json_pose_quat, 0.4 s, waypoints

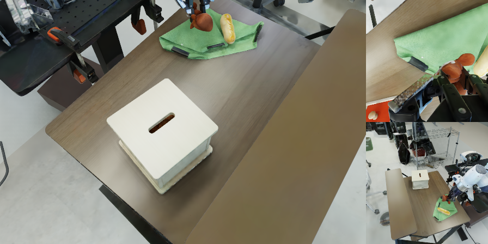R 490 157 71, 36 -19 -91, 47 88 0, 26. Camera 820 -266 535, -30 34 -89, 74 67 1
{"arm": {"position": [0.490, 0.157, 0.071], "rotation": [0.202, 0.236, 0.949, -0.052], "gripper": 0.026}}

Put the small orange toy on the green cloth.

{"arm": {"position": [0.492, 0.157, 0.048], "rotation": [0.207, 0.250, 0.944, -0.055], "gripper": 0.000}}
